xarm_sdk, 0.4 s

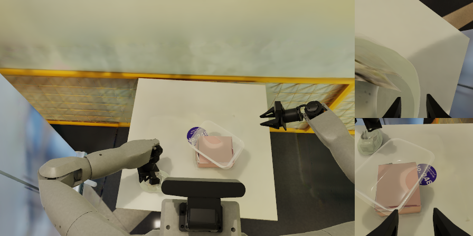R 569 -307 321, 5 85 -53, 100 -7 -1, 34. L 354 243 60, -50 32 -81, -28 82 50, 25. Camera 10 39 1391, 46 3 -89, 3 -100 -2
right.set_servo_cartesian([568.7, -306.5, 320.9, -179.2, -58.3, 85.5])
right.set_gripper_position(325)
left.set_servo_cartesian([354.3, 243.4, 59.9, 148.2, -18.7, -149.7])
left.set_gripper_position(233)

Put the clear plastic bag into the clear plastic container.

right.set_servo_cartesian([568.6, -306.5, 320.8, -179.2, -58.3, 85.4])
right.set_gripper_position(337)
left.set_servo_cartesian([346.8, 250.4, 47.1, 147.5, -18.8, -149.5])
left.set_gripper_position(86)
